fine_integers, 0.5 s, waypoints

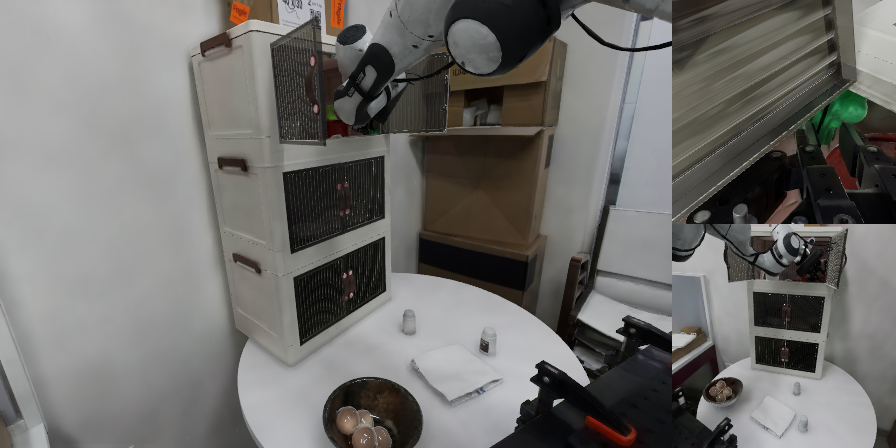R 910 -107 594, 61 -53 -59, -13 67 -73, 22. Camera 22 472 612, 86 -43 -29, -46 -88 -5
91032,-10698,59446,-5044,23482,-9700,2170

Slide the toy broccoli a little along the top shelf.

91058,-10472,58639,-5046,23579,-9610,41
